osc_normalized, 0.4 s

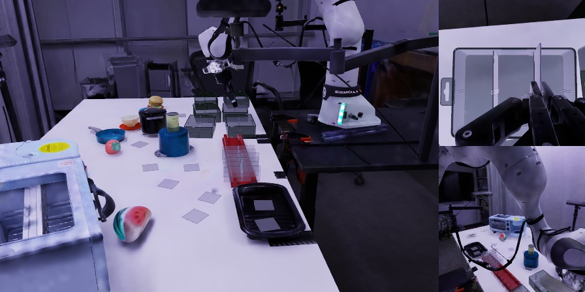R 356 -297 73, -38 2 -92, 7 100 0, 7. Camera 500 1313 534, -4 -92 -38, -100 5 0

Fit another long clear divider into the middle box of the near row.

[-0.001, -0.004, -0.002, 0.000, 0.000, 0.000, 1.00]
